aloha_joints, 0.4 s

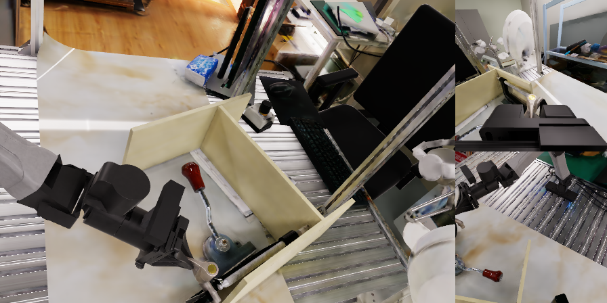R joints -24 121 87 19 3 9, 563 -254 161, 86 -44 -25, -48 -86 -15, 5. Camera 325 -509 765, 45 57 -68, 89 -30 34
[-0.423, 2.109, 1.524, 0.329, 0.048, 0.164, 0.07]

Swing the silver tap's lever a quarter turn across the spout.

[-0.570, 2.181, 1.545, 0.441, -0.461, 0.101, 0.00]
